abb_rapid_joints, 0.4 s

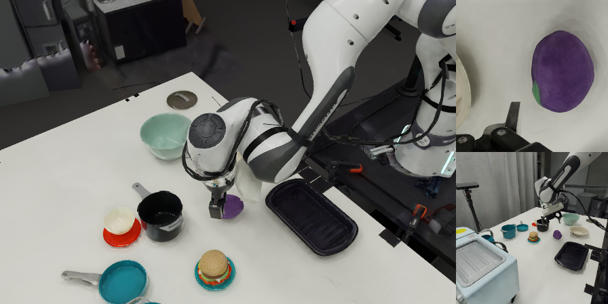R joints -10 33 -7 -104 -15 125 44, 558 -219 111, -26 -21 -94, 71 62 -34, 88. Camera 949 299 910, -44 -56 -70, -78 62 0
MoveAbsJ [-9.5,33.3,-7.1,-103.8,-15.2,125.2,43.6], vmax, fine, tool0;
g_MoveTo 87.6;

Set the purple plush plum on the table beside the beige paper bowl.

MoveAbsJ [-9.4,33.1,-7.1,-104.4,-15.5,125.5,43.8], vmax, fine, tool0;
g_MoveTo 87.5;
